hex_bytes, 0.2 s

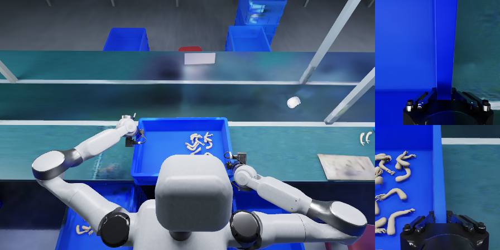R 252 1080 486, -1 81 59, 100 0 1, 16. L -300 1091 678, -1 91 42, -100 0 -1, 16. Camera 1165, 0 82 57, 100 0 0

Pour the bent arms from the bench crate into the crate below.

8087EA7F88088047FEFFF800800800800800800FFF
